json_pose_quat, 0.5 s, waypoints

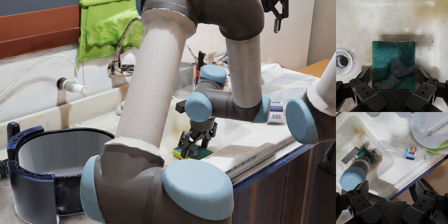R 333 -300 312, 3 0 -100, -65 -76 -2, 85. L 459 -174 -83, 24 1 -97, 0 -100 -1, 85. Camera -449 796 636, 67 -63 -40, -69 -73 0
{"right": {"position": [0.333, -0.300, 0.312], "rotation": [0.007, -0.937, 0.349, -0.012], "gripper": 0.085}, "left": {"position": [0.459, -0.174, -0.083], "rotation": [0.003, -0.993, 0.001, -0.121], "gripper": 0.085}}

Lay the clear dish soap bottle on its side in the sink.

{"left": {"position": [0.453, -0.174, -0.058]}}
